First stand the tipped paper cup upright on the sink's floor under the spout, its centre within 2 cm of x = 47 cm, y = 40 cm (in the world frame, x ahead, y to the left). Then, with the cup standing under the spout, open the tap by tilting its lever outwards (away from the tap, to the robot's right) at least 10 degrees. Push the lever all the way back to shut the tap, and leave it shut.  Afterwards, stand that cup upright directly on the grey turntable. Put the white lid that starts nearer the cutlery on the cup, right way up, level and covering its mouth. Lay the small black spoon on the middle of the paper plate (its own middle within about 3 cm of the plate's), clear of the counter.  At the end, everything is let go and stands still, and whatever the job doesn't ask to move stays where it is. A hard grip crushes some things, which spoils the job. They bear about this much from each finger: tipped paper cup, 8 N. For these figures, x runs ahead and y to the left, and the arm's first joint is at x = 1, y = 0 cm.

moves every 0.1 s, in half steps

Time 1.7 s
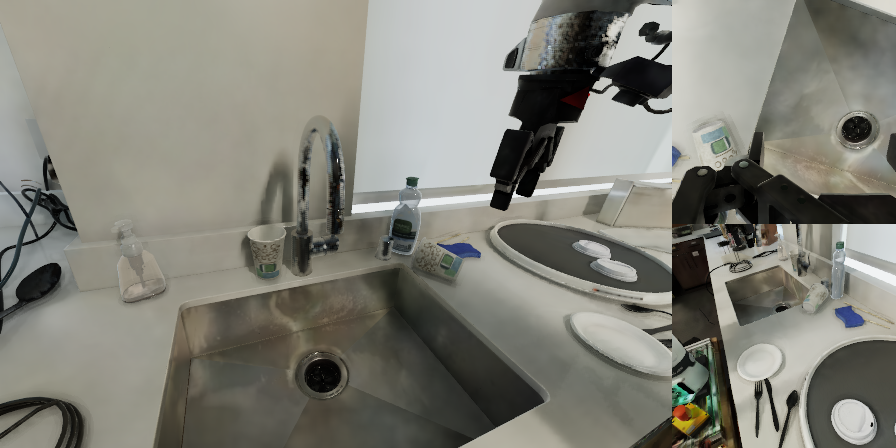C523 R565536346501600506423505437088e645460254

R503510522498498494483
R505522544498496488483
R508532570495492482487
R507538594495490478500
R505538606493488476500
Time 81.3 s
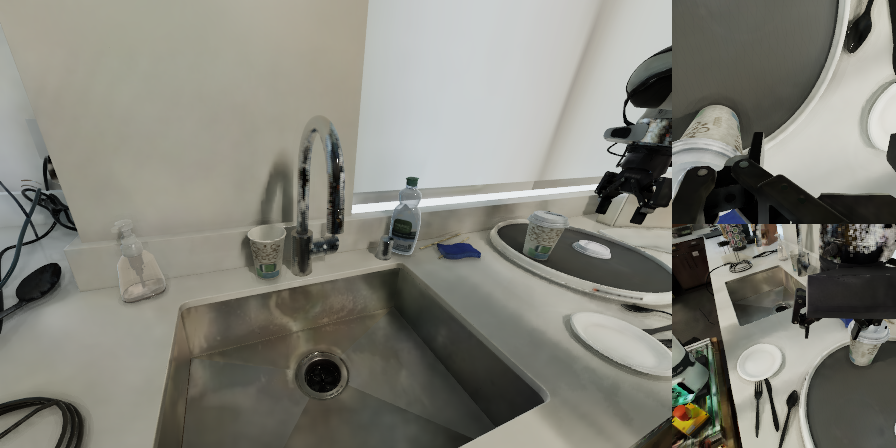C523 R667560397487599490490488401088e643460293

R557544412510518484500
R557546412510518484500
R558544414510518484500
R558544414510518486500
R556546418508518486500
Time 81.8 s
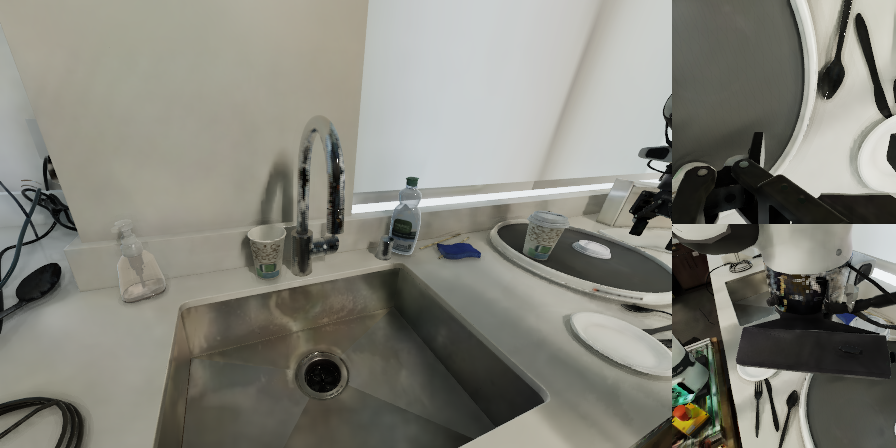C523 R677567385492600495480493402088e644458283

R556548418508518486500
R552548424508518484500
R540554439508514486500
R527554453506510488500
R517552467504508490500
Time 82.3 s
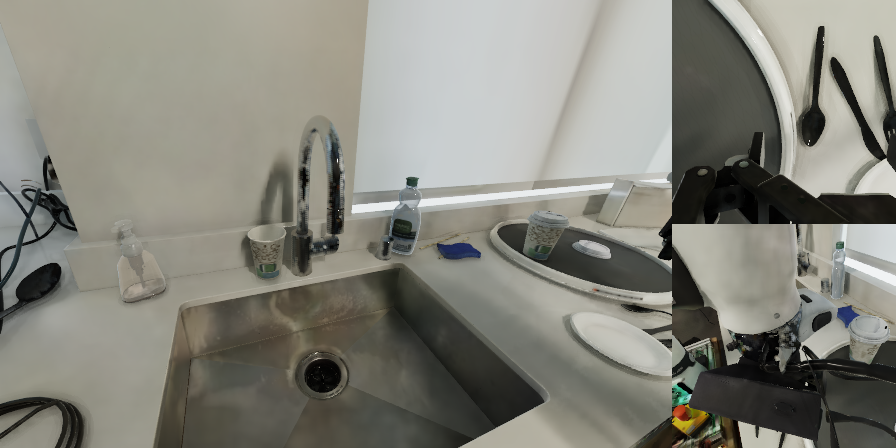C523 R686577373496600498472497404088e644458277

R515544476504506492500
R514534484504504492500
R514530488502504492500
R514528492500502492500
R512528496500502492500
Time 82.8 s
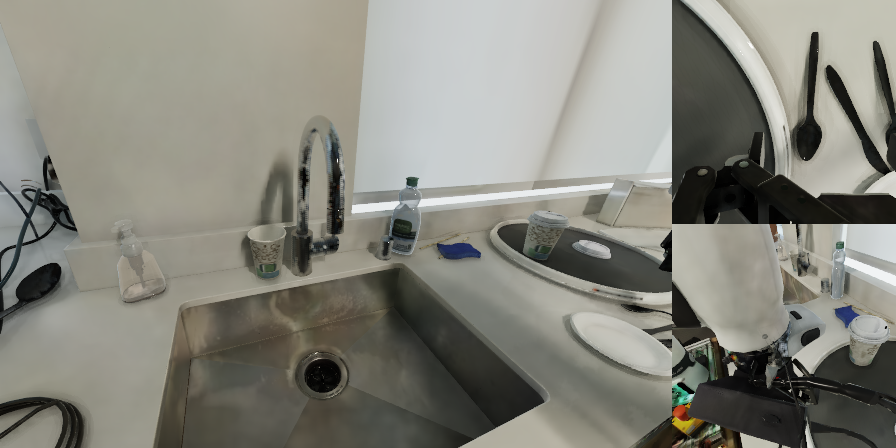C523 R686583370497600500470499405088e644458277

R514528498500502492500
R514530498500502492500
R512530498500502494500
R512524496500502494500
R512516498
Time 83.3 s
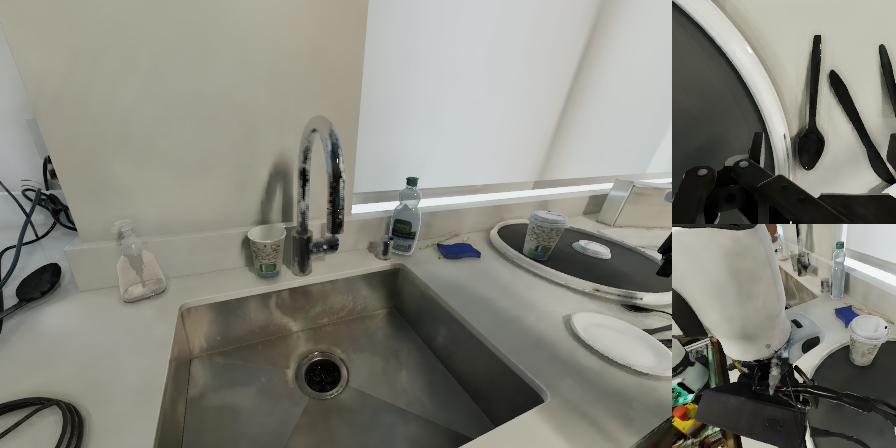C523 R687587370498600500470499405088e644458279

R510510498
R510508498
R510506498
R510506498
R508506498
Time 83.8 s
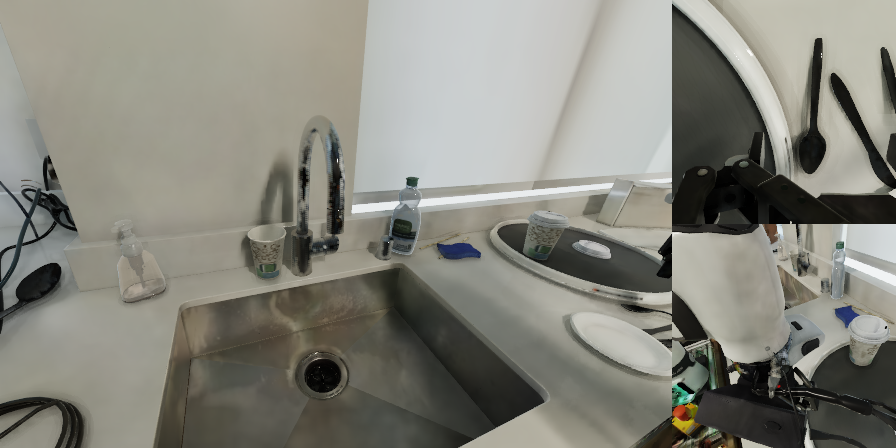C523 R688587370499600501469500405088e644458280

R506506498
R502504498
hold
hold
hold
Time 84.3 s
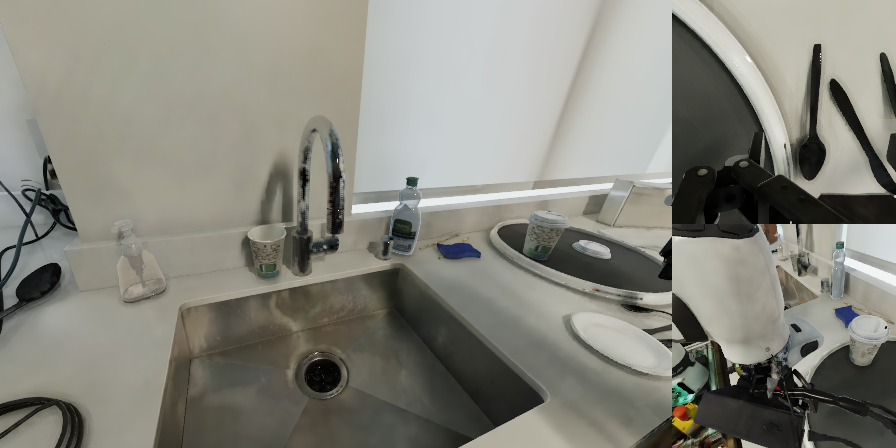C523 R688588370500600500469500405088e644458280

hold
hold
hold
R500506500500500500460
R500514502500498500460
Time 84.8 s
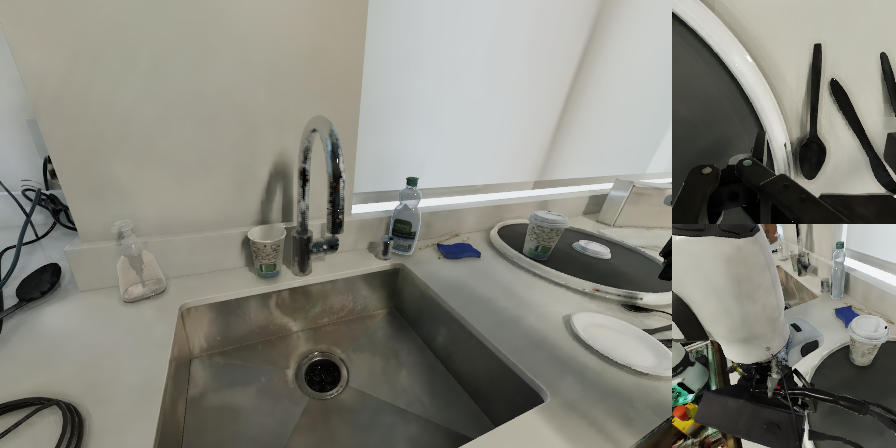C523 R688588370500600500469500405084e644458280

R500522500500498500460
R498528500500498500460
R498530500500498500460
R498530502500498502465
R498528502500498502474
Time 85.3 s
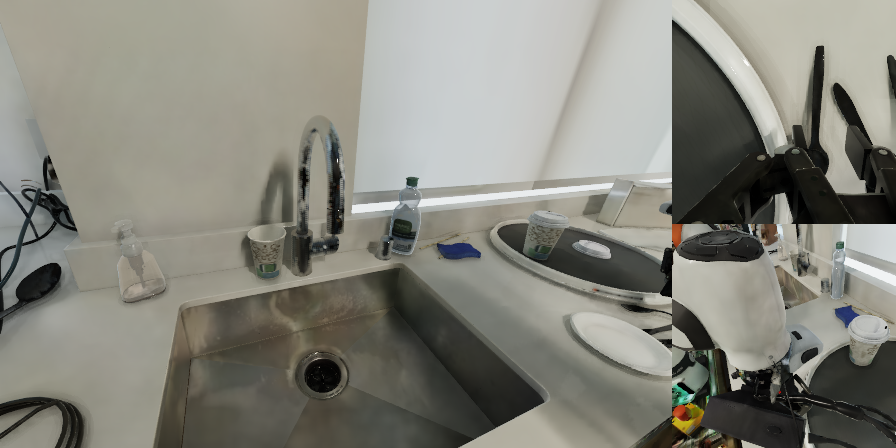C523 R688593370501600500469500405030e645458283

R498528502500498502484
R496528502500498502494
R496528504
R496528504
R494526504
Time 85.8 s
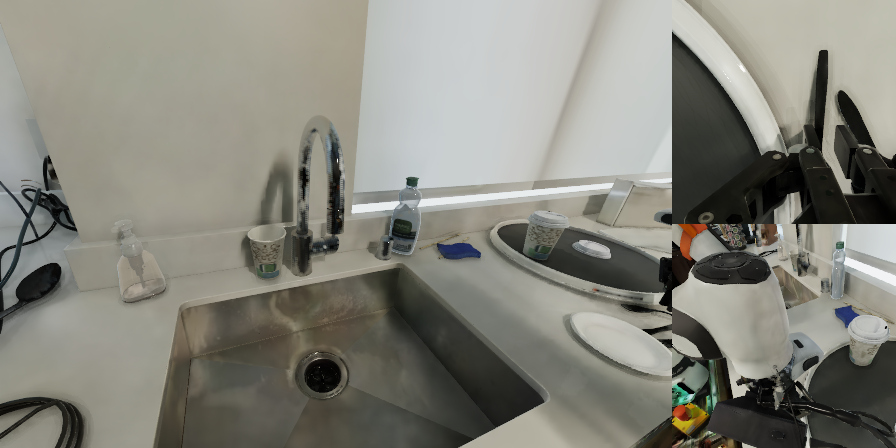C523 R689597369502600499469500405019e646459287

R494520504
R494518504
R494516504
R492516504
R492516504
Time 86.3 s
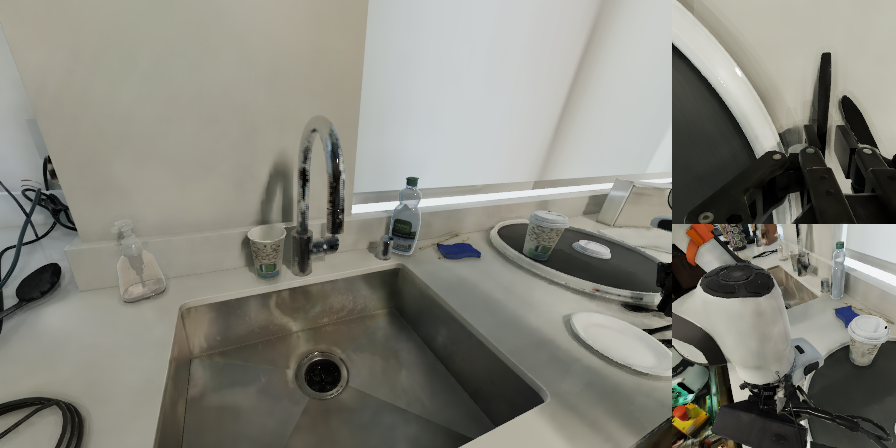C523 R689600369502600499469500405019e646460289

R492512504
R494508504
R494504504
R494502504
R494502504
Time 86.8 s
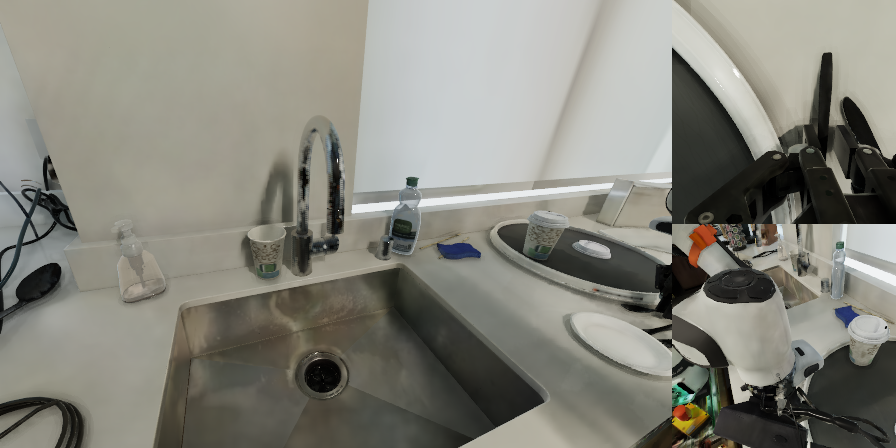C523 R689601369502600499469500405019e646460290

R494502504
R494502504
R496502504
hold
hold
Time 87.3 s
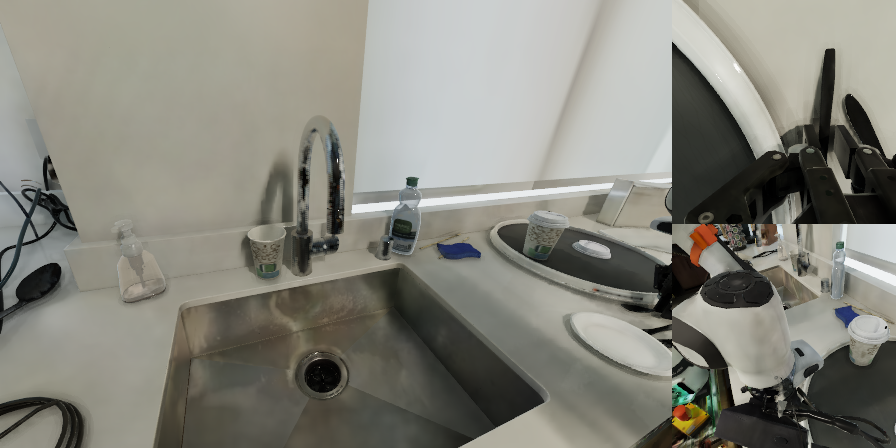C523 R688602370500600500470500405019e647460291

hold
hold
R500498502500500500481
R502498500500500500481
R502498500500502500485
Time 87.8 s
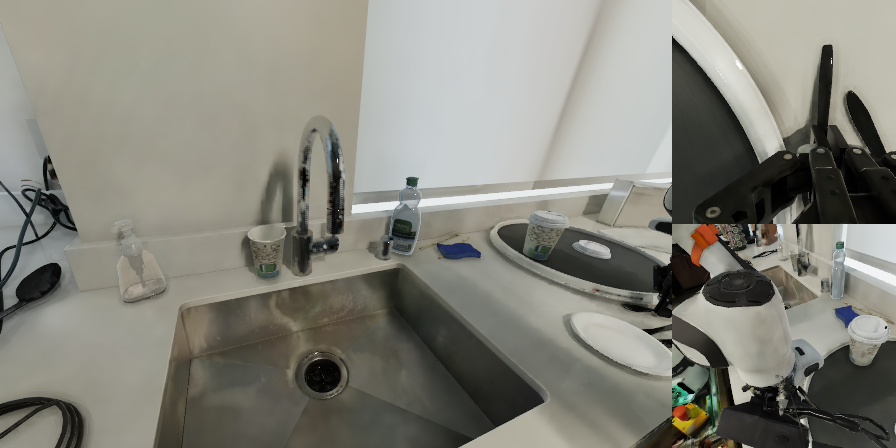C523 R687602370500600500470500405007e646460291

R502498500500502500493
R502498500500502500493
R502498500500500500493
hold
hold
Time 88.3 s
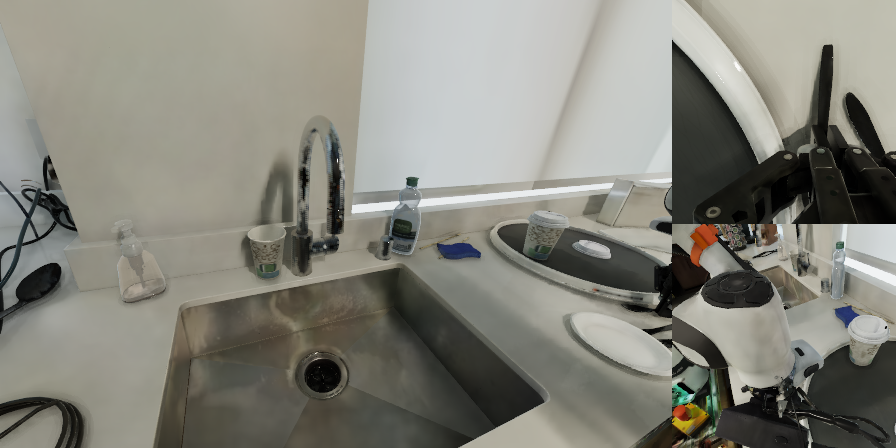C523 R688602370500600500470500405007e646460290

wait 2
R500482500
R500468500
R494442492
R487422482496500502493
R463406463494500502493
R441400450492500500493
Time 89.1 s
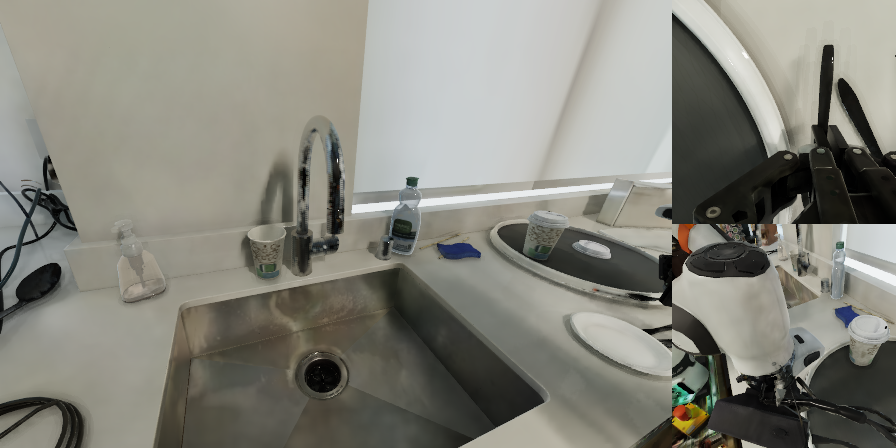C523 R687595370499600500470500405007e645459285

R420424440492502500493
R406452437492502498493
R406480433492502496493
R406494431492500496493
R408498431492500496493
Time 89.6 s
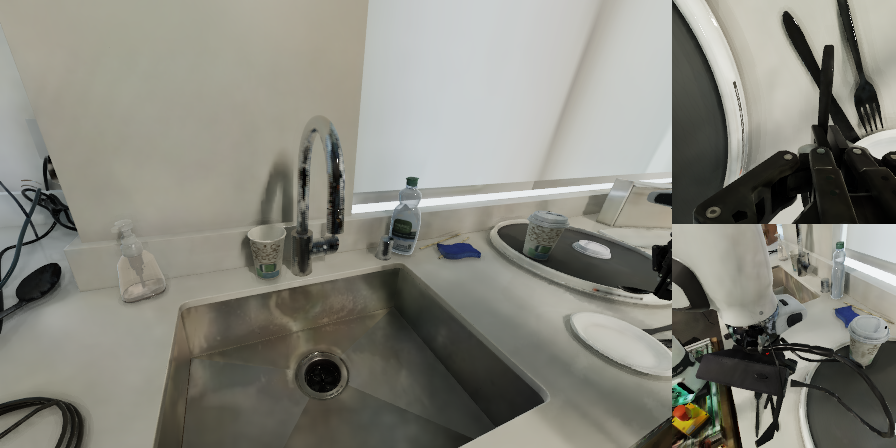C523 R670586363496600496471495405007e640458269

R414496434492502496493
R414494434494502496493
R412494437494504496493e488512414
R412494439496504498493e492514416
R437494450
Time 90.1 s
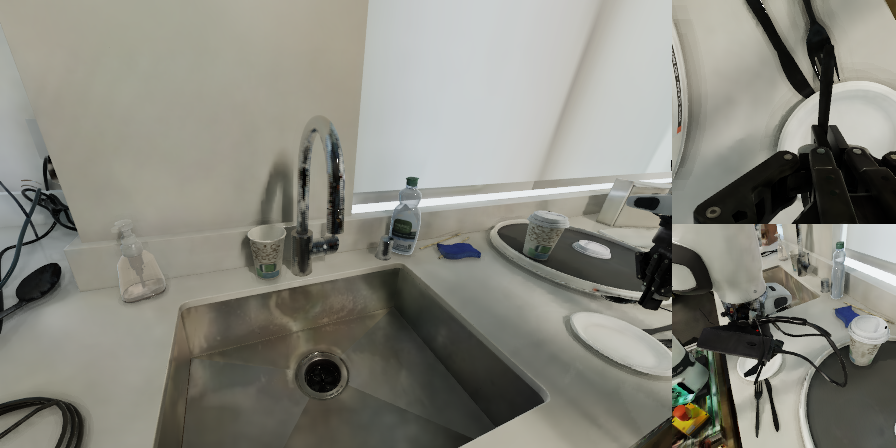C523 R654586355496600492472491405007e639459260

R449504455
R459512459
R461520463498504498493
R463520467
R471516475
